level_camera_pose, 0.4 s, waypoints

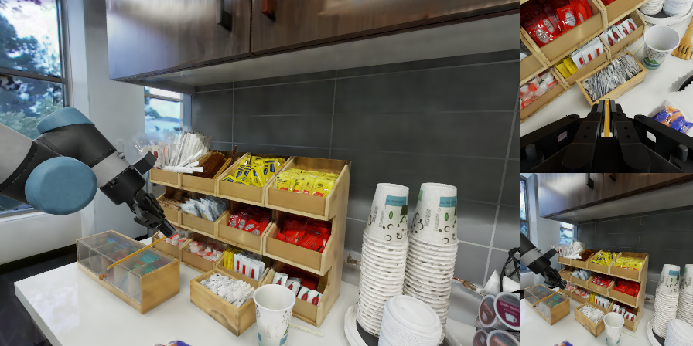R -203 215 547, 57 79 24, 29 8 -95, 6. Camera 442, 1 15 99, 100 -4 0
R449554387557579524529508405006

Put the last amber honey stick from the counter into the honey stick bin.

R447528397568552551560500420000
